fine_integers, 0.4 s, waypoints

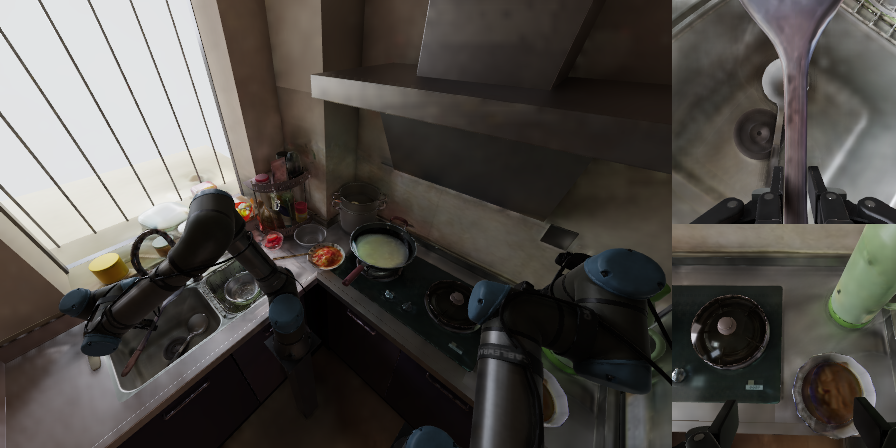R 376 -321 621, 47 2 -88, 4 -100 0, 87. L -358 685 269, 29 10 -95, 60 -79 9, 21. Camera -229 -182 1176, 57 54 -62, 68 -73 0
37614,-32101,62120,-30369,-549,-7575,8731,-35778,68496,26875,-29301,-10049,-4822,2137

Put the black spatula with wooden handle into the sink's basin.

37614,-32100,62123,-30369,-550,-7575,8734,-35773,68906,12367,-29288,-10045,-4818,0
